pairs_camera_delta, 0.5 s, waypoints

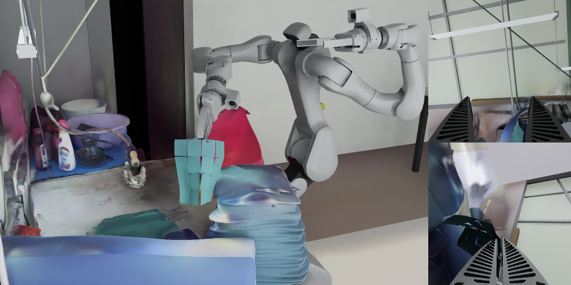R -39 -18 1469, -18 71 -68, -17 -70 -69, 8. L 293 -296 1426, -90 16 -40, -43 -20 88, 119. Camera 956, 0 -94 -34

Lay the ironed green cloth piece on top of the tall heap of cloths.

R: position x=+140 y=-18 z=-119 rotation rx=-7.0 ry=-7.4 rz=+2.7 grip=-8 | L: position x=+0 y=+0 z=+0
